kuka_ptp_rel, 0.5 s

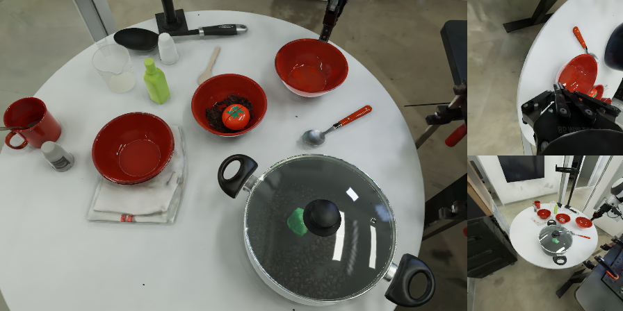R joints -75 51 27 -114 3 148 -35, 422 -323 74, 17 43 -89, 32 83 46, 1. Camera 580 302 667, 5 -46 -89, -100 -7 -2

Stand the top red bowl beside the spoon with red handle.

PTP_REL {A1 -0.52, A2 0.18, A3 0.35, A4 0.07, A5 0.11, A6 -0.17, A7 -0.07}
GRIP(0.4)
